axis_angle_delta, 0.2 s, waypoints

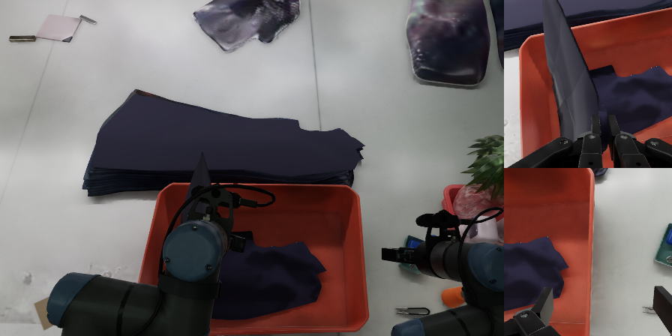R 425 -295 344, 33 18 -93, 7 -98 -16, 88. L 393 142 493, 37 1 -93, -13 -99 -6, 9. Camera 146 52 1277, 47 3 -88, 6 -100 0

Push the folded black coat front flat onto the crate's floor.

right position: -0.1 -2.9 -0.1; rotation: 0.03 0.64 0.77 0.2; gripper: 8.7
left position: 0.1 -2.5 -1.3; rotation: 0.62 0.04 0.78 0.1; gripper: 0.0
